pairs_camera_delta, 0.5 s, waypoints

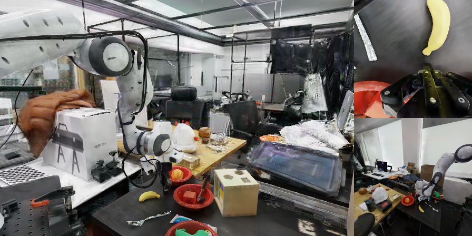R -55 348 942, 1 98 21, -36 -19 91, 3. Camera 557, -1 -98 -21

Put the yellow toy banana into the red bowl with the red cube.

position x=-58 y=-55 z=-19 rotation rx=-0.5 ry=+5.5 rz=+1.3 grip=+57
